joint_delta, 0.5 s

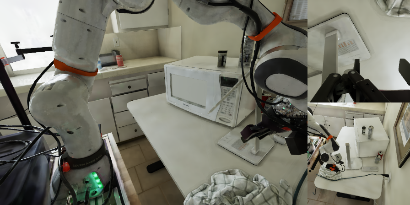R joints -14 25 -21 -110 40 115 -135, 526 -225 153, 8 48 -88, -97 23 3, 64. Camera 57 -472 518, 36 83 -42, 90 -43 -9

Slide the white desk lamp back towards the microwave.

R431794560925475308421501
